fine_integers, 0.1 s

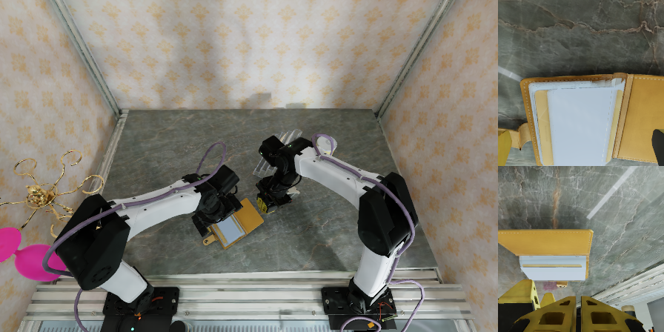R 237 -35 98, -25 36 -90, -83 -56 0, 0. L 227 89 44, 11 -16 -98, 57 -80 20, 91. Camera -100 21 829, 56 -2 -83, 0 -100 2
23690,-3526,9834,-25335,13507,5934,0,22745,8906,4398,28076,9002,852,9131

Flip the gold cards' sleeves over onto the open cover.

22640,-2196,7183,-25228,13388,6309,0,22744,8906,4398,28076,9002,852,9240
